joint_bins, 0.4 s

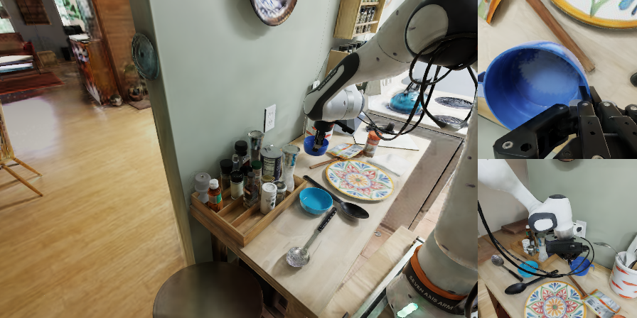R joints 0 13 -23 -130 13 153 -70, 530 -236 104, 15 -8 -98, -58 80 -15, 4. Camera 29 536 644, 67 -48 -57, -59 -81 0

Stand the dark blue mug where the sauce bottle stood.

123 140 135 127 138 141 120 0
